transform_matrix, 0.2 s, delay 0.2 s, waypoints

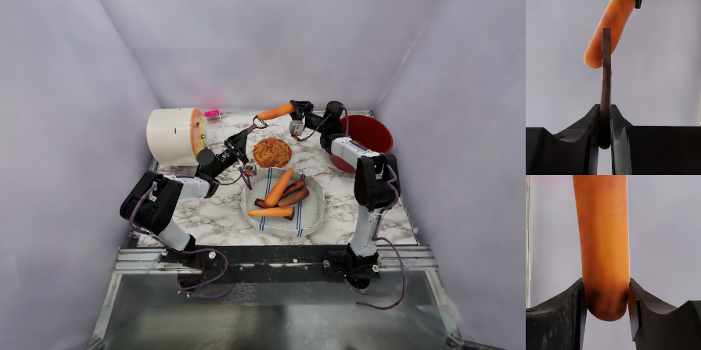R 555 -53 249, 44 90 -3, 16 -5 99, 37. L 407 116 241, 67 -72 16, 9 -13 -99, 10. Camera -110 16 853, 49 3 -87, 7 -100 0
right matrix: -0.880 0.164 0.445 0.555 0.443 -0.053 0.895 -0.053 0.170 0.985 -0.026 0.249; gripper: 0.037
left matrix: -0.733 0.089 0.674 0.407 -0.680 -0.134 -0.721 0.116 0.026 -0.987 0.159 0.241; gripper: 0.010

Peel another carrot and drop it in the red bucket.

right matrix: -0.881 0.154 0.447 0.554 0.443 -0.057 0.895 -0.053 0.163 0.986 -0.019 0.251; gripper: 0.000
left matrix: -0.723 0.123 0.680 0.405 -0.691 -0.142 -0.708 0.121 0.010 -0.982 0.187 0.249; gripper: 0.000
